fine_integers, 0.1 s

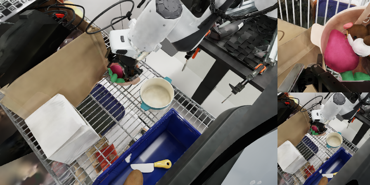R 716 -211 51, 30 -35 -89, -20 88 -42, 70. Camera 893 129 611, -30 -34 -89, -76 65 0
71595,-21111,5144,-3863,27954,-5854,6999

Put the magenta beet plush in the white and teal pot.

71610,-21096,5151,-3869,27951,-5854,6638
